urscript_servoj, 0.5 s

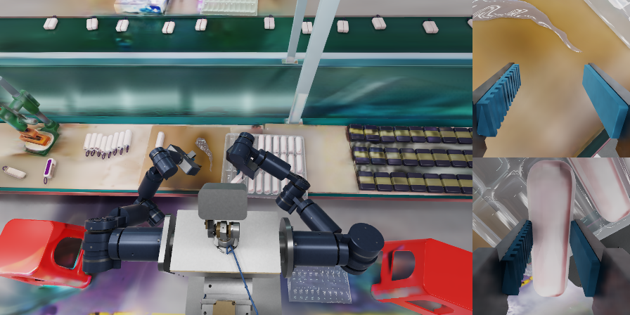R joints 160 -120 37 53 49 -110 -72, 380 -31 103, -5 7 -100, -63 -78 -3, 26. L joints -113 -97 133 -121 -11 115 -7, 437 193 109, 33 -31 -89, -70 -71 -1, 46. Camera -129 -46 1243, 47 3 -88, 3 -100 -2
servoj([2.7960, -2.1021, 0.6517, 0.9239, 0.8494, -1.9207, -1.2575]) # right
rq_move(183) # right
servoj([-1.9774, -1.6988, 2.3242, -2.1139, -0.1966, 2.0106, -0.1270]) # left
rq_move(127) # left

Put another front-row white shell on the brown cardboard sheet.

servoj([2.7195, -2.1277, 0.7502, 0.9896, 0.7461, -1.9247, -0.7040]) # right
rq_move(236) # right
servoj([-2.0315, -1.8521, 2.5668, -2.0349, -0.3293, 2.0285, -0.0964]) # left
